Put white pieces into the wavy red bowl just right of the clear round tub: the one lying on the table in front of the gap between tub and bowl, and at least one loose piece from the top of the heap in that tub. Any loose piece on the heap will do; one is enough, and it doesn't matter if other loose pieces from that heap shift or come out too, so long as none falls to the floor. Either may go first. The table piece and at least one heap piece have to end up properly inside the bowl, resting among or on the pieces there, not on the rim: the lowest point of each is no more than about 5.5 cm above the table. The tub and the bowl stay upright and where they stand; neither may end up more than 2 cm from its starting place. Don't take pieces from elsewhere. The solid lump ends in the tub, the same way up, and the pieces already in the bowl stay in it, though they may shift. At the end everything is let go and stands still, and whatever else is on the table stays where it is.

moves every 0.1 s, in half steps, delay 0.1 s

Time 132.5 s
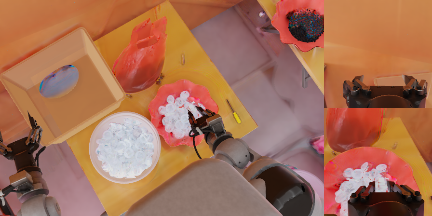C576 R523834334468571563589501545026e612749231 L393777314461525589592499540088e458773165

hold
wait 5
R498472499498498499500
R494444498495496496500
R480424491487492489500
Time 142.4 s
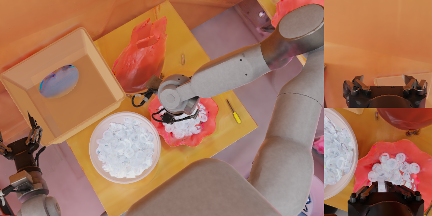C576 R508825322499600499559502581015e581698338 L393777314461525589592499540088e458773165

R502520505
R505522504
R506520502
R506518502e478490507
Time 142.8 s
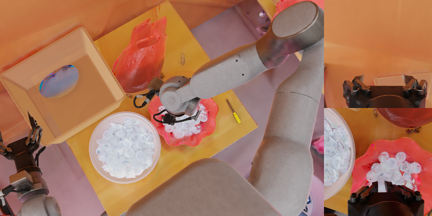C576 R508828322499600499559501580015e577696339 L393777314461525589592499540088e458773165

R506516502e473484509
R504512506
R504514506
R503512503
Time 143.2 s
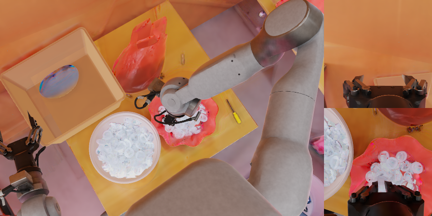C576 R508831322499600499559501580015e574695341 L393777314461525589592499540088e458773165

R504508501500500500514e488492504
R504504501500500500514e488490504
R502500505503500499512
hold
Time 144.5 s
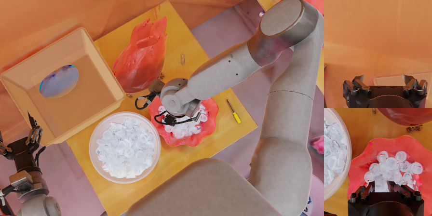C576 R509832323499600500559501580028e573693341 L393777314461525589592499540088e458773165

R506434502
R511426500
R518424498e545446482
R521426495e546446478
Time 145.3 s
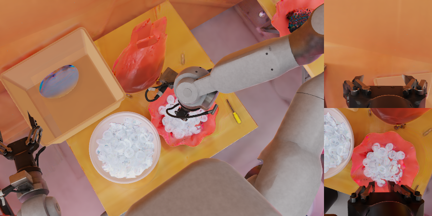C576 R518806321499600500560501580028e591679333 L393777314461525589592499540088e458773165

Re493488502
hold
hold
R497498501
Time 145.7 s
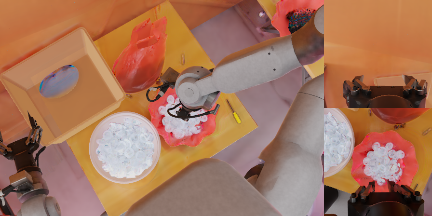C576 R518805321499600500559501580028e591678333 L393777314461525589592499540088e458773165

hold
hold
hold
hold
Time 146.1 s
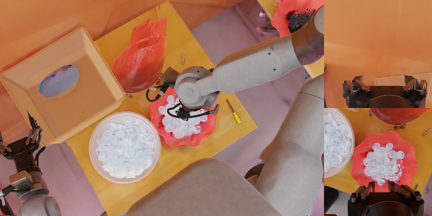C576 R518805321499600500559501580028e591678332 L393777314461525589592499540088e458773165

hold
hold
hold
hold
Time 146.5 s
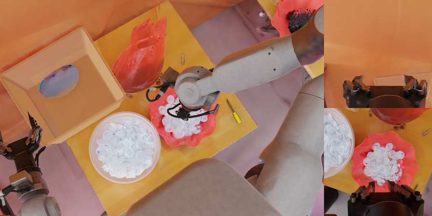C576 R518805321499600500559501580028e592677332 L393777314461525589592499540088e458773165

hold
hold
hold
hold
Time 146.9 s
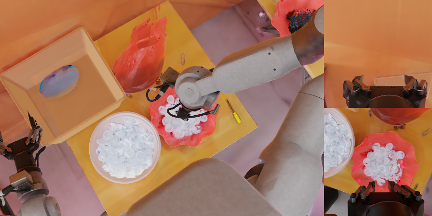C576 R518805321499600500559501580028e592677332 L393777314461525589592499540088e458773165

done
